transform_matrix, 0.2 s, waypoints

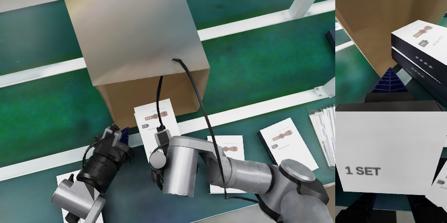R 288 -61 45, 16 5 -99, 9 -100 -4, 69. L 446 43 34, 70 -53 -47, -62 -78 -3, 0. Camera 183 -20 984, 29 -8 -95, -25 -97 0
right matrix: 0.983 0.087 0.160 0.288 0.079 -0.995 0.053 -0.061 0.164 -0.040 -0.986 0.045; gripper: 0.069
left matrix: 0.353 -0.619 0.702 0.446 -0.313 -0.785 -0.535 0.043 0.882 -0.031 -0.471 0.034; gripper: 0.000

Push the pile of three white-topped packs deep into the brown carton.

right matrix: 0.992 0.025 0.127 0.305 0.024 -1.000 0.008 -0.054 0.127 -0.005 -0.992 0.034; gripper: 0.070
left matrix: 0.370 -0.577 0.729 0.459 -0.284 -0.817 -0.502 0.037 0.885 -0.021 -0.466 0.021
